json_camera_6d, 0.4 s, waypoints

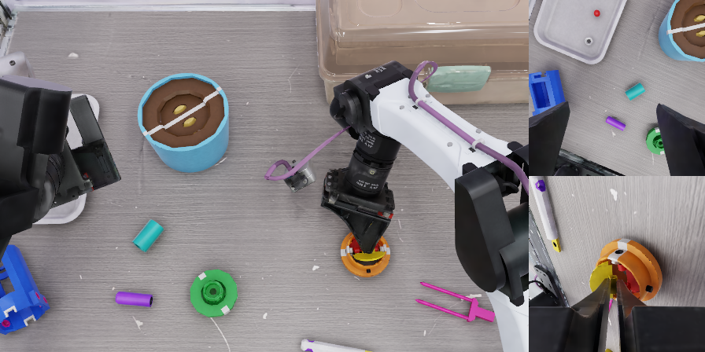R 150 100 840, -25 84 49, 13 -47 87, 8. L -246 -2 673, -24 -26 94, 93 -35 14, 90. Camera 856, -4 -42 -90
{"right": {"position": [0.150, 0.100, 0.840], "rotation": [-0.960, -0.280, -0.011, 0.128, -0.473, 0.872], "gripper": 0.008}, "left": {"position": [-0.246, -0.002, 0.673], "rotation": [-0.295, -0.900, -0.322, 0.926, -0.352, 0.136], "gripper": 0.090}}

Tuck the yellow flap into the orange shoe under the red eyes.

{"right": {"position": [0.151, 0.102, 0.840], "rotation": [-0.962, -0.272, -0.015, 0.121, -0.475, 0.871], "gripper": 0.001}, "left": {"position": [-0.246, -0.002, 0.673], "rotation": [-0.295, -0.899, -0.323, 0.926, -0.353, 0.135], "gripper": 0.090}}
